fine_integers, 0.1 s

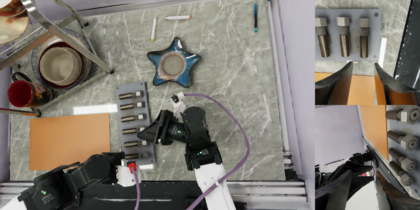R 268 -72 131, 20 92 -34, -13 -32 -94, 44. L 169 7 112, 9 -51 -86, -99 -16 -1, 38. Camera 304 -194 707, 10 15 -98, 3 -99 -14
26846,-7218,13052,-19020,2619,-1083,4388,16940,676,11151,20848,-17735,5853,3811

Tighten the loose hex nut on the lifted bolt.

done
